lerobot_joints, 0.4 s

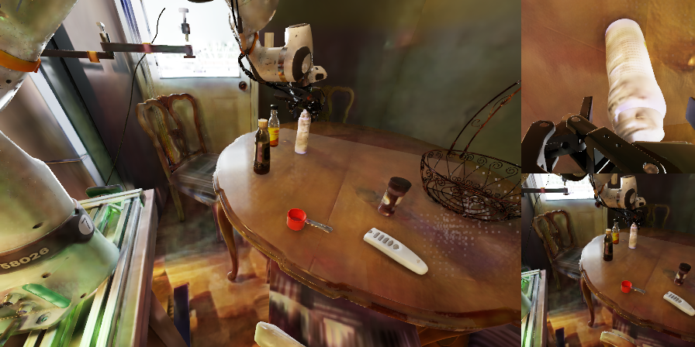R joints 14 47 16 -79 -20 147 11, 736 377 161, 32 18 -93, -46 89 1, 87. Camera 255 -316 412, 31 78 -55, 93 -37 1
{"j1.pos": 14.1, "j2.pos": 47.4, "j3.pos": 16.4, "j4.pos": -79.3, "j5.pos": -20.5, "j6.pos": 147.2, "j7.pos": 10.6, "grip.pos": 99}

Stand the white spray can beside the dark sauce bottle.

{"j1.pos": 15.0, "j2.pos": 49.8, "j3.pos": 15.4, "j4.pos": -76.6, "j5.pos": -21.4, "j6.pos": 147.7, "j7.pos": 10.8, "grip.pos": 99}
